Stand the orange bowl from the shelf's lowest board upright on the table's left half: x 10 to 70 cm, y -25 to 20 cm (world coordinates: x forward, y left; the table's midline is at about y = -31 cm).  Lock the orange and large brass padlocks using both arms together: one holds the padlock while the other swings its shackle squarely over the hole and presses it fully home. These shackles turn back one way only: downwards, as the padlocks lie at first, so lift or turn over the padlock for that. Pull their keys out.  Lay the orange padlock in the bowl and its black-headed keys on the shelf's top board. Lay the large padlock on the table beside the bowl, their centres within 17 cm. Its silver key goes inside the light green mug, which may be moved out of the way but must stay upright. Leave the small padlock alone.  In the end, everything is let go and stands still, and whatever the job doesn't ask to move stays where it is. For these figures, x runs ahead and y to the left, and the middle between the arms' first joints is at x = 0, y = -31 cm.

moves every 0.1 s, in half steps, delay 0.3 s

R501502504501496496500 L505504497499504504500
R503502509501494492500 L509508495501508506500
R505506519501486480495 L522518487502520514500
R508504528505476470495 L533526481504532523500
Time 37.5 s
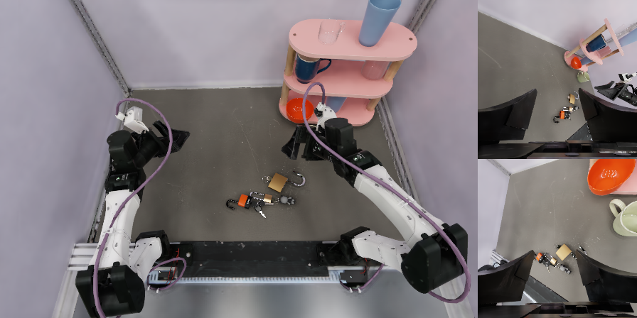C560 R535686367454554570587545522092 L442673371542524588575437482091

R510494538508470463493 L547536473506544529494
R513486545512466459500 L554542468505552533494
R513486545513462455493 L556544464507554535493
R516490543511462455495 L557542462507556535500
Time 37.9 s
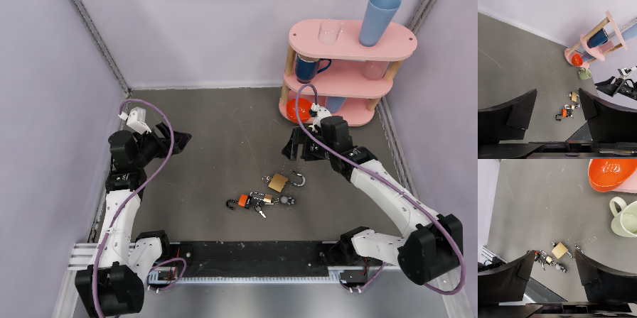C560 R535690369455561566589537526087 L444675370545526585577441477091

R518494541509460453493 L554536464509556536500
R520496540509462453500 L552534464509556536500
R522496540509462453493 L552526466511556536495
R524496540509462453495 L552518468515556535495
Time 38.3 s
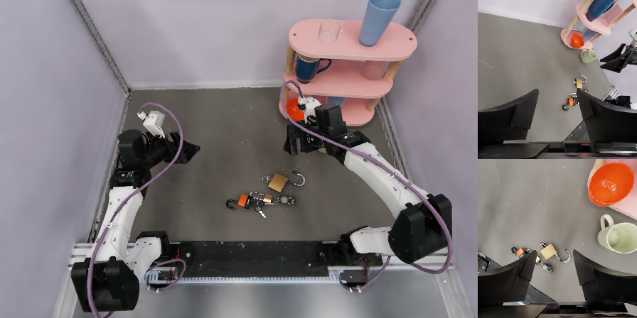C560 R536691375457568560589519542080 L451682366558535573578453460084

R524496542510462451493 L549516469515558533494
R525496544510464451500 L547518469513556532500
R525498544510464449493 L547520469513556532495
R524498542510464449500 L550520467513556532500
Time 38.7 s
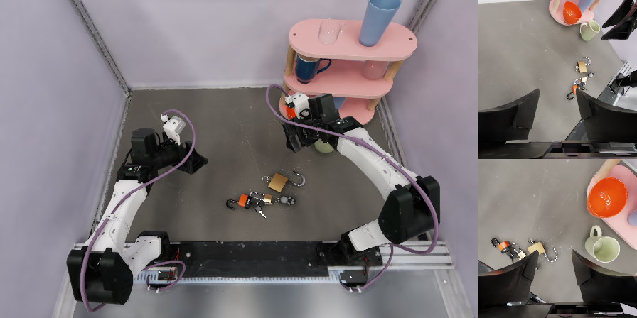C560 R537693380461575553582501558073 L458689361567545558574465442079

R524498542510462449493 L545520469513554532495
R522496542510462449500 L541522472513552532500
R520494542508462451493 L538524476513550532495
R518494541508462451500 L538526476511550532500
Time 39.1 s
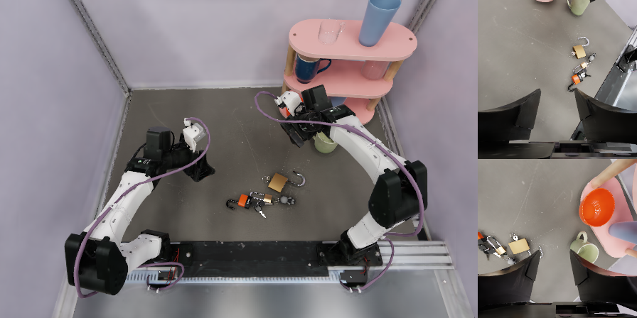C560 R540695386470581550569483570066 L465695356573555541560477423074

R520494542508462451493 L538526476511550534500
R520496542508462449500 L538524476511550532500
R520494542508462449493 L536524475511550532495
R519494544508462449500 L536526477511548532495
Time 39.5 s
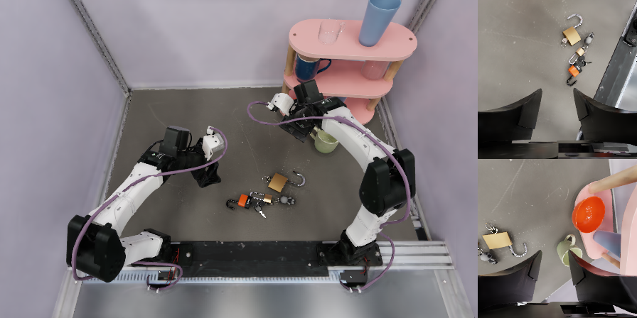C560 R542697392480586547551468580058 L472700351572565524542487410069

R520492542508464451494 L536526477511548532494
R520492542508464451500 L536526477511548532500
R517488535507470459500 L534526477509548532500
R513486530507476467500 L534526477509548532500
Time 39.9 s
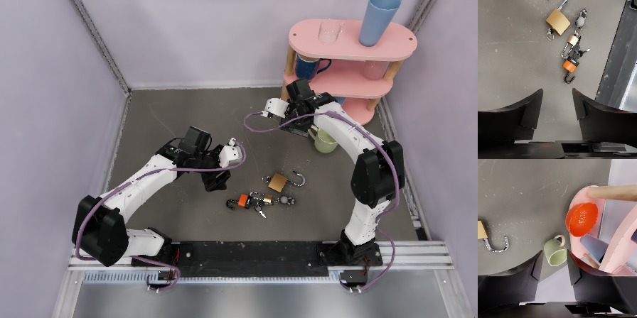C560 R545699397490588546528458586051 L478706347564576510521494402064

R509482520505484479500 L532526479509548532495
R506480515506490485500 L529522480508544530495
R502480510506494491500 L521514485506536523500
R500480510505498493500 L516510488505530519500
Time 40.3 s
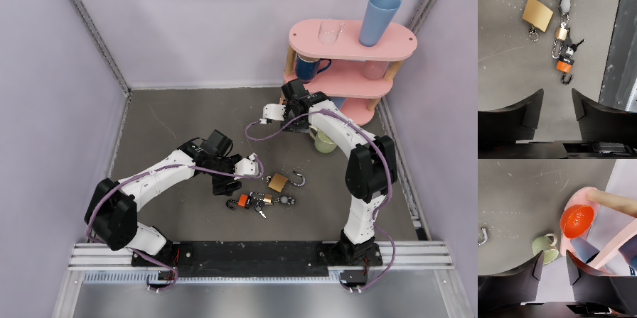C560 R547701401499589547509454588049 L484711343552585498499499400061

R498482510505498495500 L512506490503526517500
R498482510 L514504490504524515500
R499486508 L514504490502522512500
R502492502 L512504490502520512500
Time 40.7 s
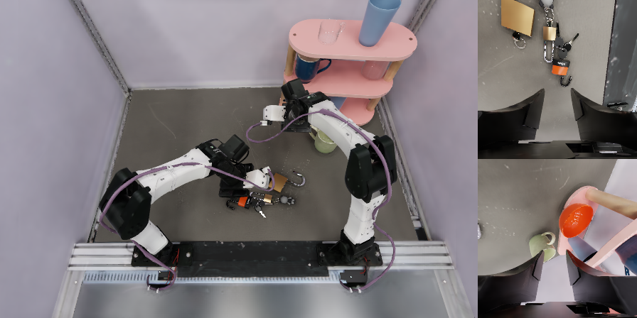C560 R547700402501588547505453588049 L488715341541591493482500402057

L512502490500520510500
L514502490500520510500
L511500492501516508500
L507496493499512506500
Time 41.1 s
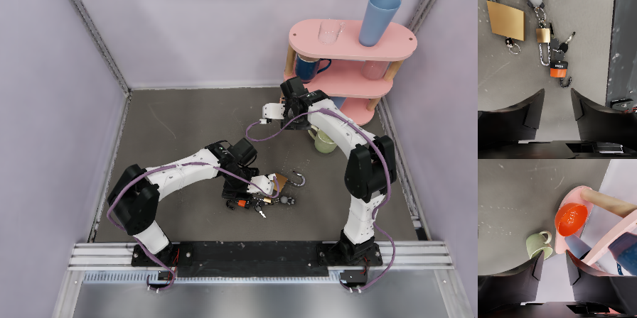C560 R547698403502587549503451587049 L490717339535593491473500404057

L503492494499508504500
L503490496498506502500
L503490496498506502500
L503490496498506502500
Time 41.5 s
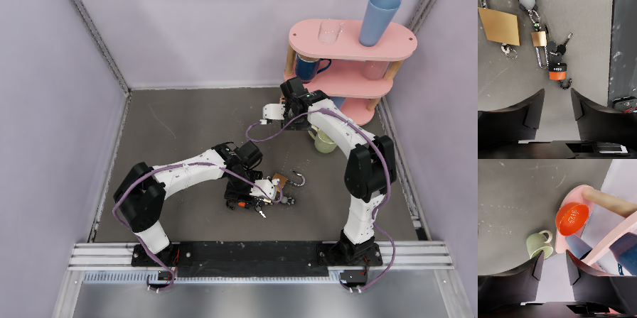C560 R547698403503587549503451587049 L491719339531595489468500405057

L503492496
L501498494
L499502494
L501502496
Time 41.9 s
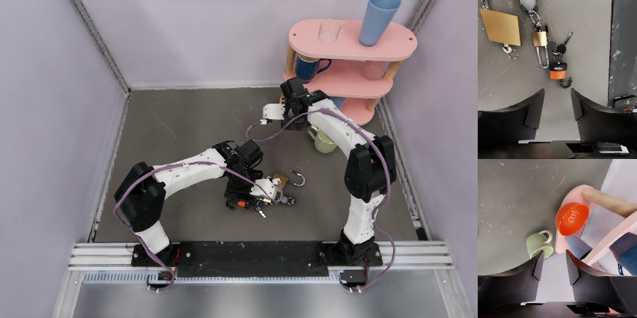C560 R547698403503587549503451587049 L492717339530595489467500406057

hold
hold
hold
hold
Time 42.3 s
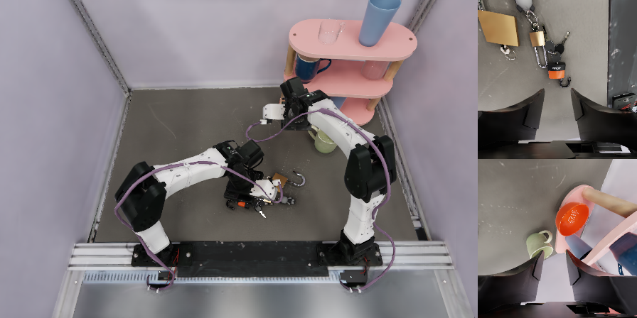C560 R547698403503587549503451587049 L491717338529595488466499406057

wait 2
R498508510 L504512499501500494500
R499516518 L504526499503500492500
R501534535 L503550496504500486500
R502550549 L499570494504500485500
R501556557 L501572496504500485500
R506554562 L509560506508498485500
R510548554503500505500 L516546513508500485500
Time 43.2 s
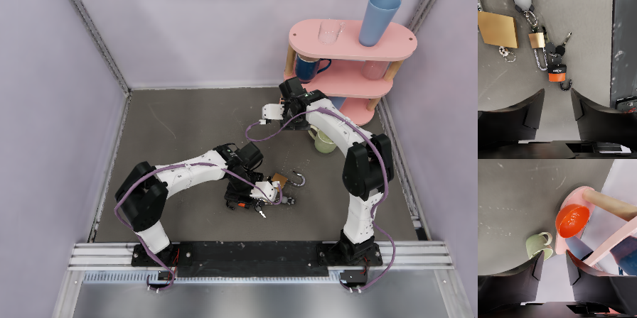C560 R547701405503588548502452588049 L491722338530595488466499406057

R507542548505500505500 L514544512506500489500
R505536535505498505500 L507540509503498494500
R502534527505498505500 L502534502
R503534519505500505500 L498522500
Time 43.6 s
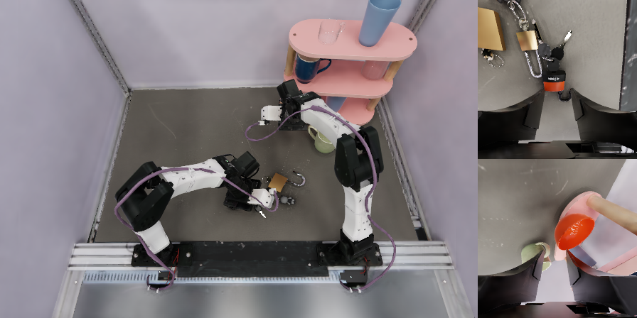C560 R547711411504589546502454589049 L492731337535593490465503406057

R506540513 L494516499
R509546506 L492514499
R512548500 L492514499
R512540498 L492514499500498498460
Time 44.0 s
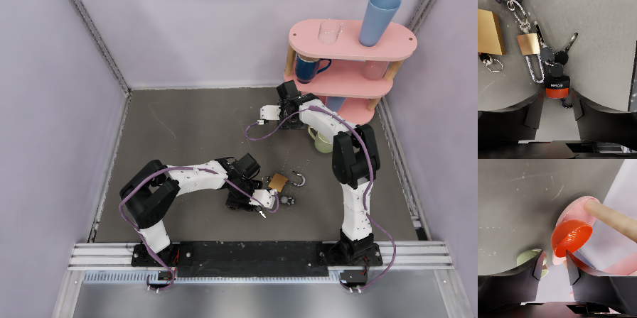C560 R546713415502587549502451587049 L493734338536593491465504406057

R514530498 L492514499500498498460
R514524498 L492514499500498500460
R515524496 L492514497500498500460
R515524496 L492514497498498500460
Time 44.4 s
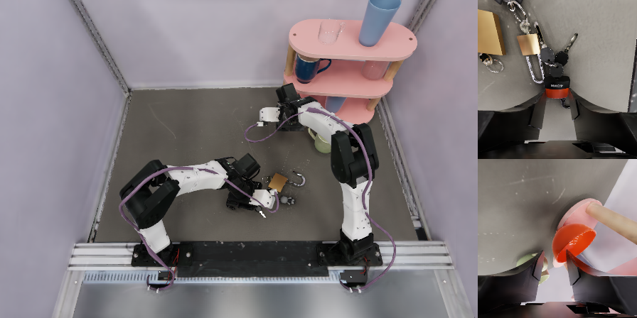C560 R545717415502587549502450587049 L493734338537593491465504406045

R513524494 L492514497500498500460
R513522494496500499460 L492514497
R507514497498500500460 L492514497
R500506500500498500463 L492514497
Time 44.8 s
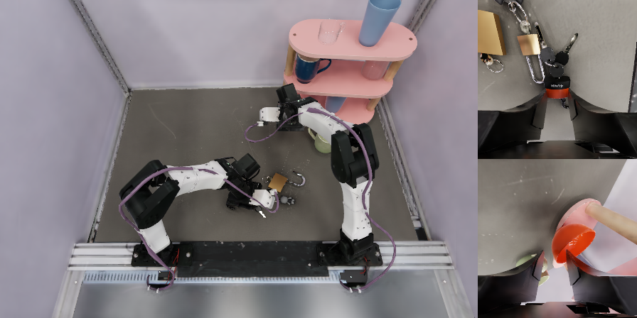C560 R546717415502587550502450587049 L493734338537593491465505406042

R498500502500498500491 L492514497
R498496502 L492514497
R500494502 L492514497
R500494502 L492514497
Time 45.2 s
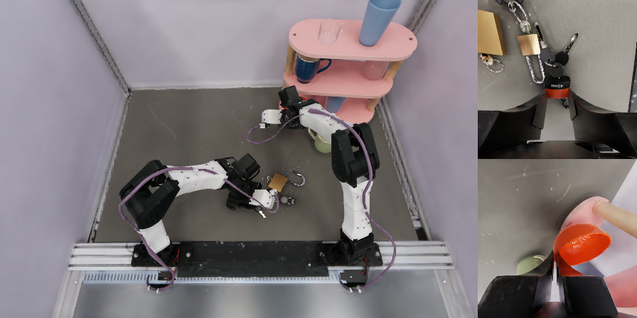C560 R547720415502588548502452588005 L493734338537593491465505406042

R500494502 L492514497
R500494502 L492514499
R500494502 L490506498
R500494502 L492496499
R500494502 L492476497
R500494502 L492456497
R498490498 L492426497
R499486494 L494398499
R499486494 L501402504
R498476486 L503408507505498493490
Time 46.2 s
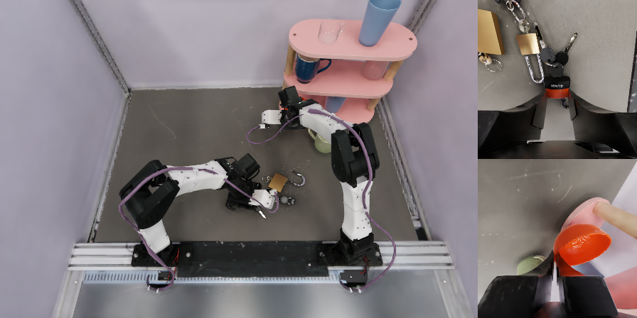C560 R547720415502588548502452588005 L492733337535593490465503406043

R498466475 L497424504
R499460457 L494444501
R501454443 L498452502
R500454449 L501460504505498495490
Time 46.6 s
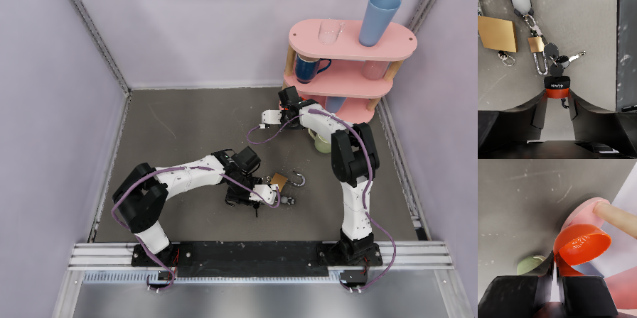C560 R547721415502588548502452588005 L493723338535593490465503406043

R495456455 L503462505505498493490
R496464459 L505462507505498493490
R501476456 L507462509507498491490
R500474460 L507464509507498491490
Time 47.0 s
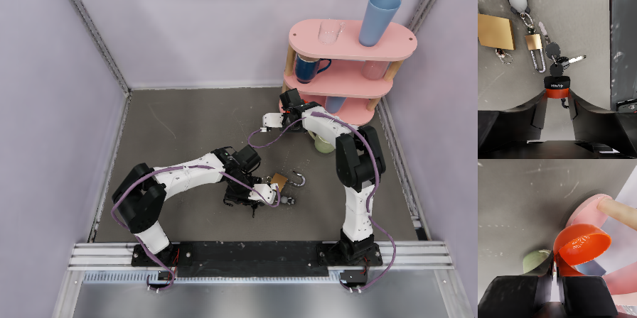C560 R548718409501588547501453588005 L491722337533594488465500406043

R499472465504504501497 L505476507505498493490
R500470474504504501497 L502492502
R500472476504504501497
R500474476504506501497 L498508500
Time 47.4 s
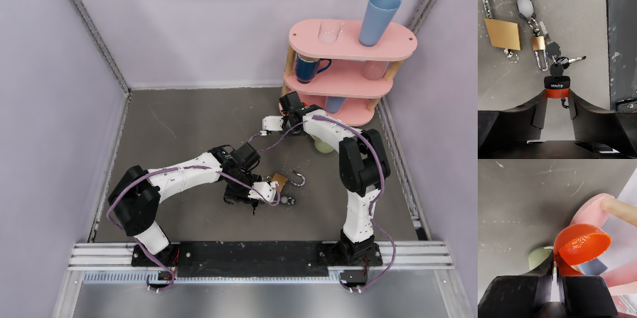C560 R548717404501588547501453588005 L492717337536593490465504406043

R501476470 L500508500
R500476472 L500506500
R502476476 L500506500
R502478484 L500506500
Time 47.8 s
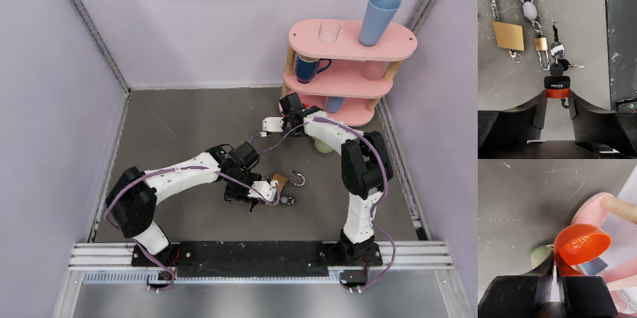C560 R547716402501588547501453588005 L492716338537592491465505406043

R502480486 L500506500
R502482486 L500506500
R502482486 L500506500
R502482488 L500506500
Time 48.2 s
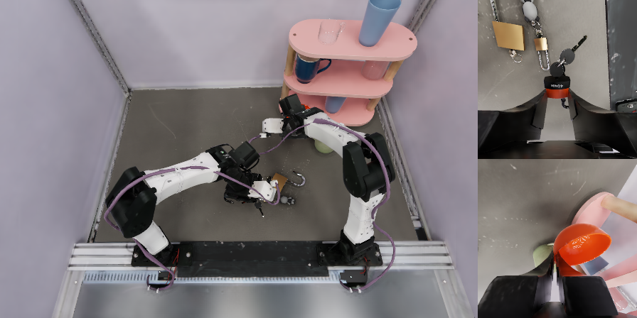C560 R547715401501588547502453588005 L492716338537592491466505406043

R502486490 L500506500
R503496494 L500504500
R503502496
R500506498
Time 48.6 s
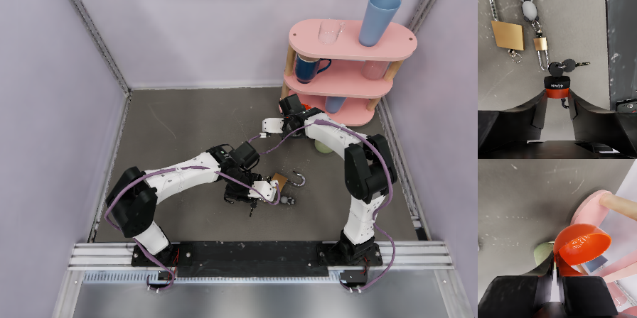C560 R547713400502587549503451587005 L492716337537592491466505406043

R500506500
R500504502
R500504502
R500504502
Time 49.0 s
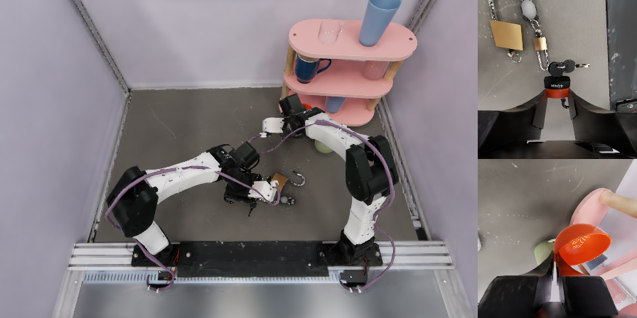C560 R548712399502587549503451587005 L492717337537593491466504406043

R500504502
R500504502
R500504502
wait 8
L486496502498496502490
L475490504495490503490
R486500498498494500497 L448478508493478505490
R475498494498490500497 L426464507489470506490
R473496494498490500497 L429460501491472505490
R448490486494482499497 L423450498491470505490
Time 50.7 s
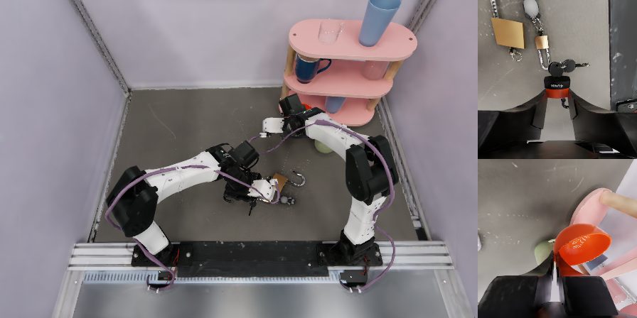C560 R548712399502587548503451587005 L491717339537593491468504405043

R428484479490474496497 L420450494489468504490
R424480478490472496497 L422456492487468506490
R415478474490468496497 L418456495487466506490
R418482469488466496497 L418454493485466506490
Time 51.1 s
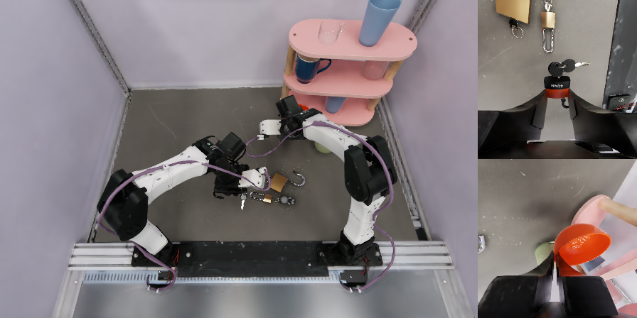C560 R544712398501588547498453588005 L482712342536593494483501401043

R426486470488468496497 L426454494487468504490
R421494463486464496497 L424452496489466504490
R419498459485462496497 L423452498490466502490
R427498462486466496497 L432456497492470501490
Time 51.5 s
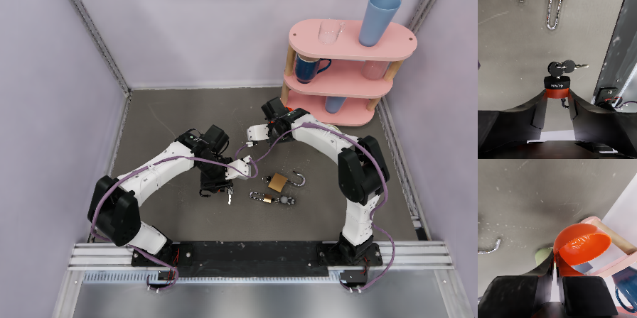C560 R531710394496590544484456588005 L469709343534594495501494400043

R423498462486464496497 L427460499490468500490
R421498459486464496497 L425464498490468502490
R429496464486466496497 L434466498490470502490
R423498460486464496497 L430466497491468503490
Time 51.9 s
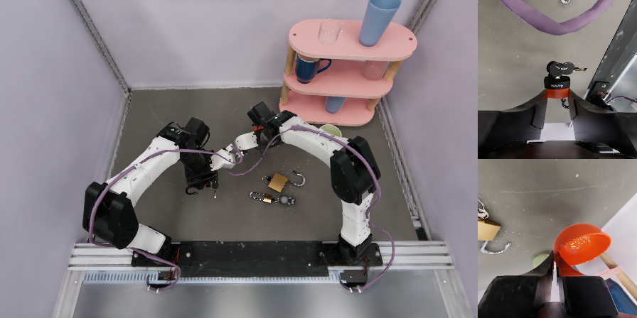C560 R520711389491592538468462587005 L457706345532595496520489403043

R422500455485462496497 L428466497490468502490
R430498459486466496497 L434468496491472503490
R426500456485464496497 L444470495490470502490
R424500454485462494497 L457476493490470502490
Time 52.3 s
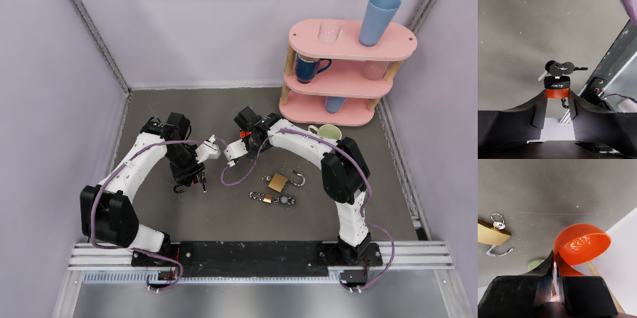C560 R509712384488594531453467582005 L446704347531595498538485408043

R432498457485464494497 L465480490487472504490
R429502452485464494497 L476484488485466504490
R427504448483462493497 L488486488483462503490
R440504456485468494497 L494488489485466504490
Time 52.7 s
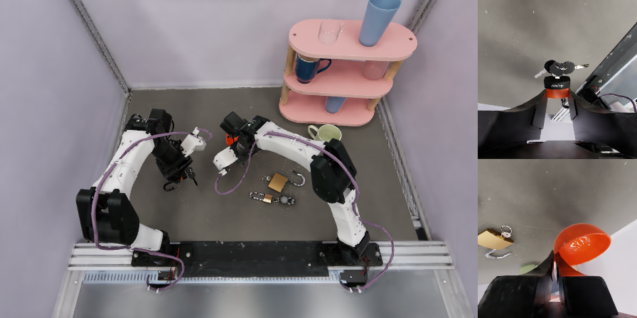C560 R497713379486596525439472574005 L438701348531595501552484416043

R440516454486472496497 L494488489485460506490
R447526453486478496497 L493488491485454508490
R450536458488486496497 L493488493483448507490
R451542464492490499497 L491488493480444509490
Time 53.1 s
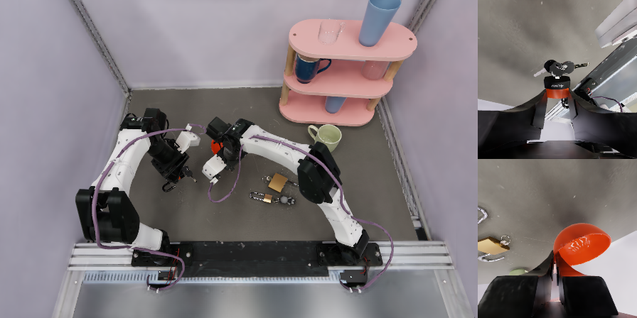C560 R486715374484597518427476564005 L436701348531595501565480427043

R466538472494494499497 L491488494480442509490
R476530482 L490488496482442509490
R485518492 L490488496482440509490
R491512494 L490490496484440510490
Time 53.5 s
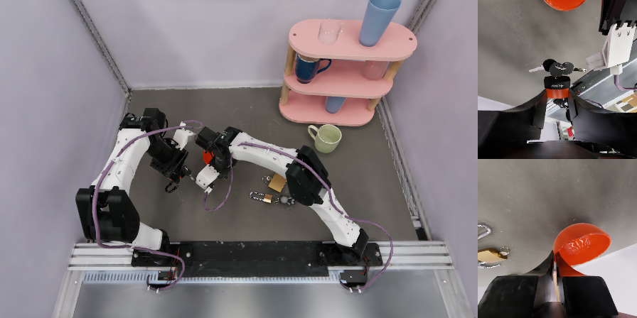C560 R479722369486598513421481559005 L436701347530596501580476444043

R495510491 L490490498484440510490
R500510490 L492490499484440510490
R500508488494502499523 L492490499484440510490
R502508488494502499523 L490492498484440510490
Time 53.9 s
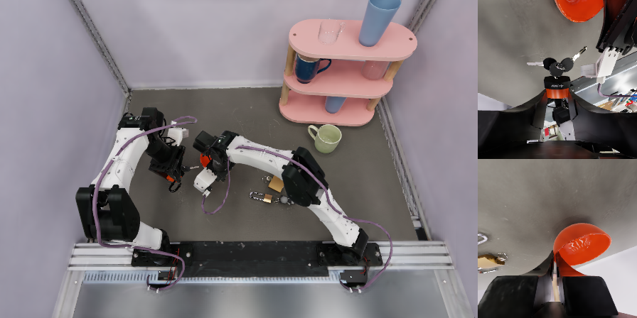C560 R477724369485598514421480558005 L436701347527596502592474469043

R502508488494502499520 L490492500484440510490
R502508490 L490492500484438510490
R504496488 L490494498485438508490
R506486489 L490494498485440508490
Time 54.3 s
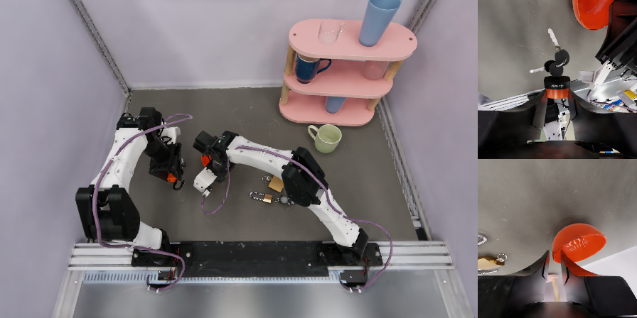C560 R476724369485598514421479558026 L436700347525597502597475497043

R510456489 L490494496485440508490
R514428490 L491496494484440510490
R508404487503498507500 L493496493484440510490
R503390482508496513500 L491496493484440510490
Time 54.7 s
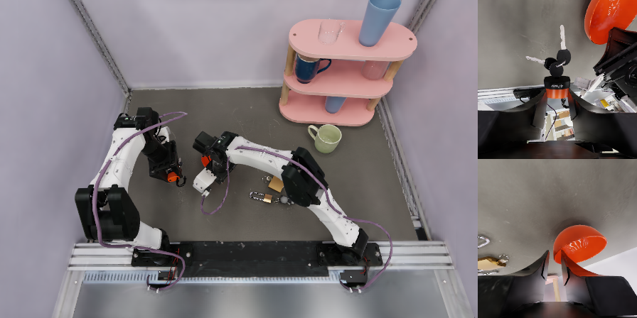C560 R477724368485598512421481559026 L436700347523597503594477525043

R496394471514492525505 L491496491485438508490
R490392462521488534505 L490498488485438508490
R480396460527484545507 L490498484485438508490
R462398470532484554500 L490496484484440510490
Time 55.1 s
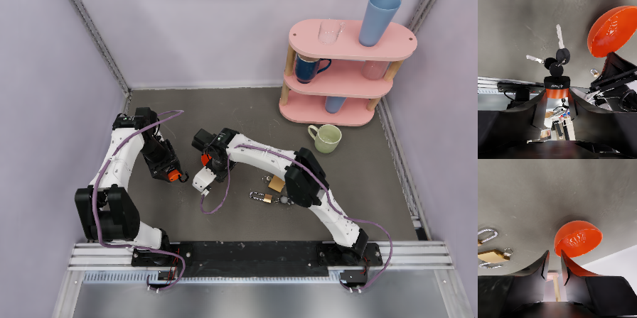C560 R477718366484598512421481558027 L437700348521598503584481550043

R451404478535482558506 L490492484486440510490
R444404481537482560500 L490492484486440510490
R442404483539482561507 L489494482485440508490
R442398481539482561500 L489494480485442508490
